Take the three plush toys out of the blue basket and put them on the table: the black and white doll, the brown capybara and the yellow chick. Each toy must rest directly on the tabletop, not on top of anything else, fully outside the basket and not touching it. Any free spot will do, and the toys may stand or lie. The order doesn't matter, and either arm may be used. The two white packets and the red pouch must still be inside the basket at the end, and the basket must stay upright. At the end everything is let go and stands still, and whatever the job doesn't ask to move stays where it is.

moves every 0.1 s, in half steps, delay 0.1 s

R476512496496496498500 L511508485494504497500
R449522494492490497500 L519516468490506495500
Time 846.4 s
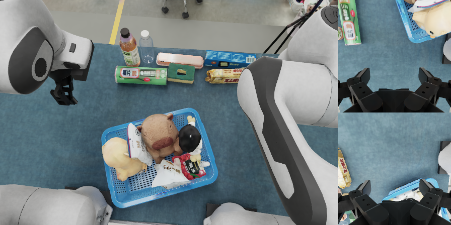C571 R562654309499600495487495401085e549565195 L437653323500600498491498400085e425565208

R425534490487486493500 L532524451483510491500
R406544486483486493500 L539530438479512488500
R412546483481488494500 L537530439479512488500
R412548481482488496500 L537530435477514486500
R414548481480488496500 L538530432477514486500
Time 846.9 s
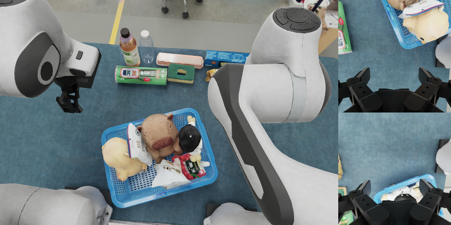C571 R549658308504599490496490401085e550564198 L442657317503599489486490402085e424565208

R416546483480488496500 L538528432477514486500
R412546483479488494500 L540530430477514484500
R409544488479488494500 L542530430475514484500
R409540490481488494500 L540528432477514484500
R409538492482488496500 L539528434477514486500
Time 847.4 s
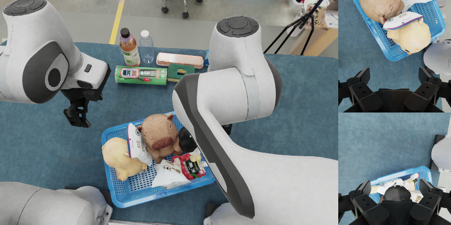C571 R535666305510598482506481402085e550561206 L448662307508597477477479405085e421565208

R415536493482490496500 L535526439477512488500
R425534494482492496500 L529524445479510488500
R435530496484494495500 L526520454481510490500
R445526495486496497500 L523518460483508489500
R453520494488496497500 L519514466485506491500
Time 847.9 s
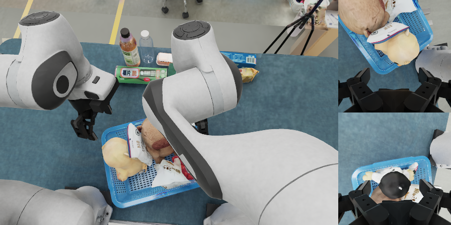C571 R522671303516596476513473404085e548559216 L453666298512594467470472409085e420565209

R461516495488498499500 L517512468487506491500
R465512495490500499500 L514510473487506493500
R469512495490500499500 L514508473487506493500
R471510492490500499500 L514508475487504493500
R471510490490500497500 L514508475487504493500
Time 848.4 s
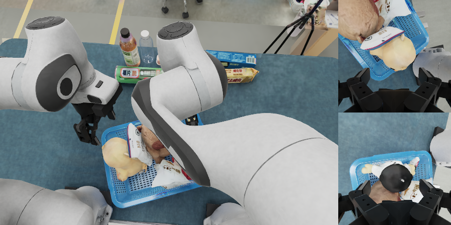C571 R517674304517595473516470406085e547558222 L455667295513592463467469411085e419565210

R473510490492500497500 L512508475489504493500
R477508492492500499500 L510508479490504495500
R483506491494502499500 L508506481492502495500
R489504493494502499500 L507504485492502495500
R491502493494504499500 L507502485494502495500
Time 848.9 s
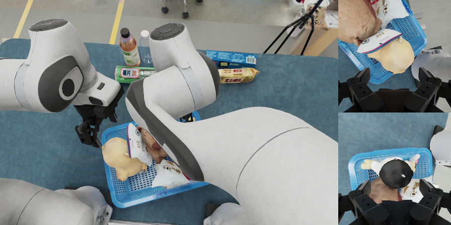C571 R514675303518594472517469407085e547558225 L456668294513591461466467412085e419565211

R491502493494502499500 L507502485494502497500
R491502493494502499500 L507502485494502497500
R492502495 L505502488494502497500
R492502497 L503502492
R496500498
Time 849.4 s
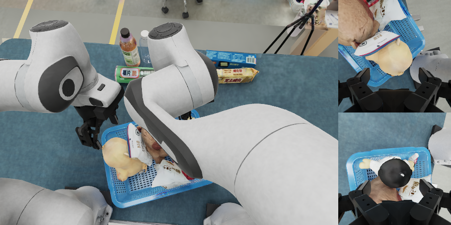C571 R513675303519593470516467407085e546558226 L457668292514590459465466413085e418564211

R498500498
hold
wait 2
R507526491 L503522492
R512550481 L506542481
R512552481 L507542483
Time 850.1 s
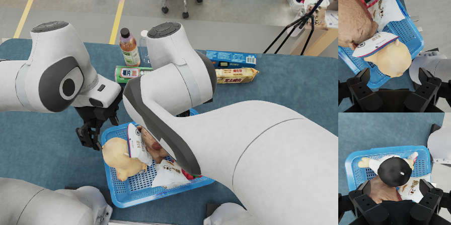C571 R513676302519593468516465408085e546558228 L457670290515589457464464414085e418564212

R514564479504502500500 L507550483
R514564481 L507548487
R514562481 L507546489506500501500
R513548485 L506536496506500501500
R511542487 L506532497506500501500
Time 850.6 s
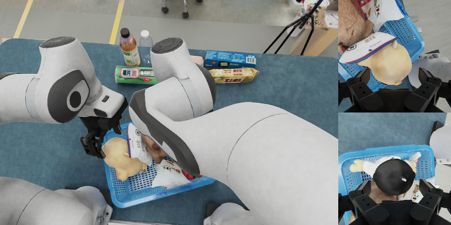C571 R515685299519593467515464408085e546558230 L458676287515588456464463414085e418564213

R509536491 L504530500506500501500
R509534491 L504528502506500501500
R509532493 L504526502506500501500
R509530493 L504526502506500501500
R509530493 L504524502506500501500
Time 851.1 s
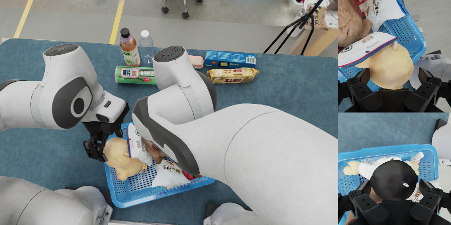C571 R515690297518593467514464408085e545558232 L459680285515588456464463414085e418564213

R509530493 L504526502506500503500
R511530493 L504526502506500503500
R510524495 L502522502506500503500
R510520497 L502518504
R508514499 L500514504
